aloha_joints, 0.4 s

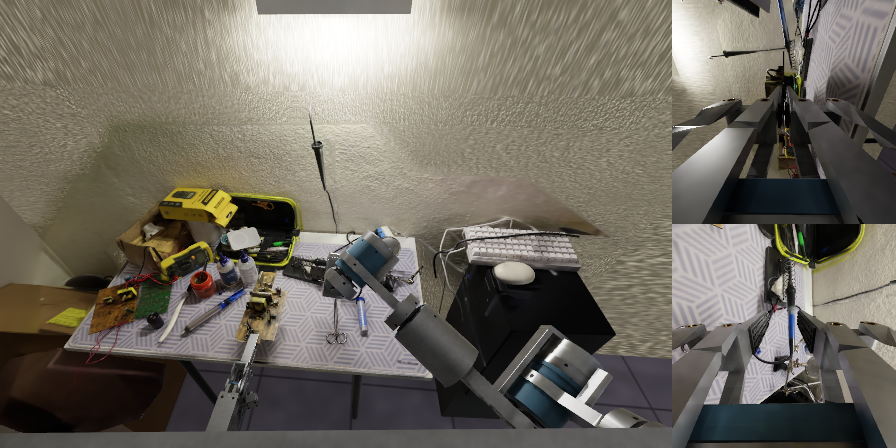R joints 141 -107 -132 -59 -2 75 -35, 586 23 158, 66 7 -75, 75 -17 64, 38. L joints -50 -112 105 -84 12 -38 106, 419 211 103, 99 -12 -4, -4 -1 -100, 2. Torso joints 166. Base. Camera 48 3 844, 73 0 -69, 0 -100 -1
[-0.881, -1.951, 1.826, -1.463, 0.204, -0.661, 1.856, 0.02, 2.469, -1.862, -2.307, -1.032, -0.043, 1.315, -0.615, 0.41, 0.166, 0.000, 0.000, 0.000]

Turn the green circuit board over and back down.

[-0.880, -1.939, 1.849, -1.474, 0.144, -0.653, 1.917, 0.00, 2.469, -1.862, -2.307, -1.032, -0.043, 1.315, -0.615, 0.40, 0.166, 0.000, 0.000, 0.000]
